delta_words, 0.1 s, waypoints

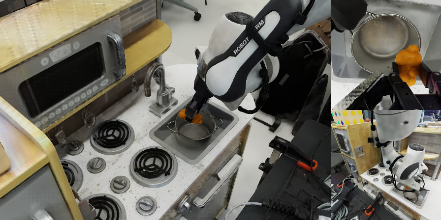R 81 680 666, -24 97 7, -53 -8 -84, 36. Camera 804, 0 70 71, 100 0 0

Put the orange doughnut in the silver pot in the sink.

R right 2 down 12 away 5 ccw 1 close 36
